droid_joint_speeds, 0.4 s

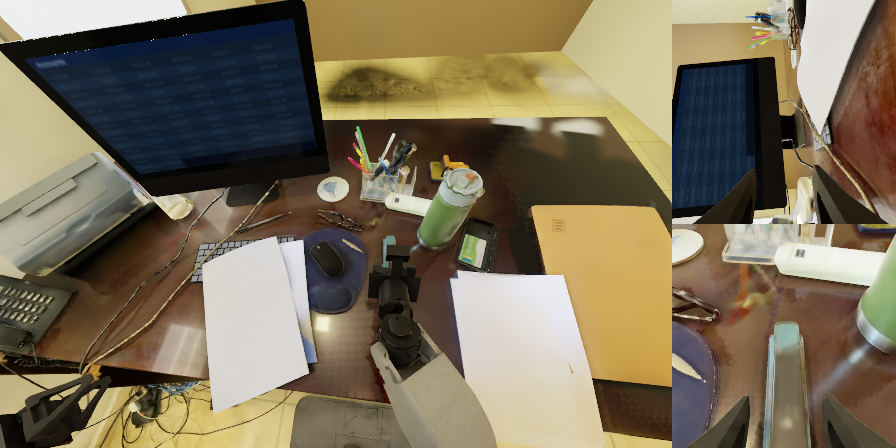R joints 8 -10 30 108 -22 -30 -39, 522 -49 44, 87 -3 -50, -3 -100 1, 45. L joints -59 29 37 -103 -77 -53 -40, 233 492 110, 80 -59 -10, -8 7 -99, 35. Camera 301 18 586, 51 12 -85, 9 -99 -8

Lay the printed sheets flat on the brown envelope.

[0.09, 0.01, 0.00, 0.25, 0.01, -0.17, -0.08, 0.49, 0.00, 0.00, 0.00, 0.00, 0.00, 0.00, 0.00, 0.59]
